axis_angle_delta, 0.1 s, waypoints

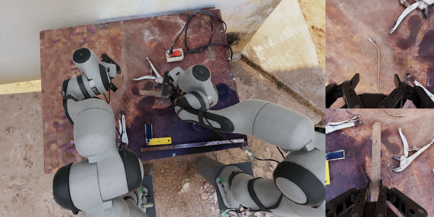R 501 0 124, 3 28 -96, 97 -23 -3, 23. L 609 335 115, 0 0 -100, -77 -64 0, 88. Camera 274 74 1086, 16 -2 -99, -13 -99 0

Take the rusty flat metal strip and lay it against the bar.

right position: 1.0 0.6 1.0; rotation: -0.61 -0.65 -0.44 2.0; gripper: 0.0
left position: 0.0 0.0 0.0; rotation: -0.76 -0.53 -0.38 0.2; gripper: 8.9
